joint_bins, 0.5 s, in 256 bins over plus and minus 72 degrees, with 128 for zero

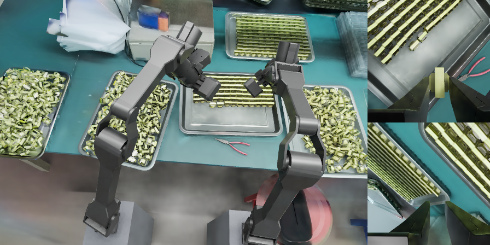R joints -5 113 89 -20 -3 130, 543 -262 146, 71 0 -70, -51 69 -51, 14. L joints -25 123 124 -71 22 9, 412 -35 190, 13 -48 -87, -64 -71 29, 14. Camera -36 -1 853, 44 2 -90, 8 -100 2

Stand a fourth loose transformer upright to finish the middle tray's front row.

109 157 175 58 142 116 43 129 146 129 138 130 176 23
